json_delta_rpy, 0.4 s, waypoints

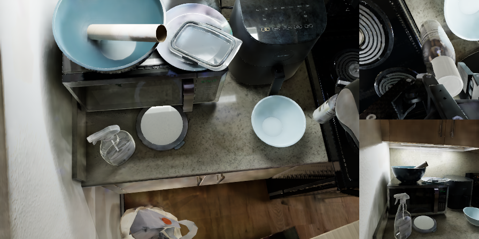R 484 -299 293, 13 -12 -98, 64 77 -1, 35. Camera 342 252 1126, 27 -10 -96, -34 -94 0

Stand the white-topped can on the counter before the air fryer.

{"arm": {"position": {"x": -1.4, "y": 1.6, "z": -37.8}, "rotation": {"roll": 0.1, "pitch": 0.0, "yaw": 0.1}, "grip": 0.00}}
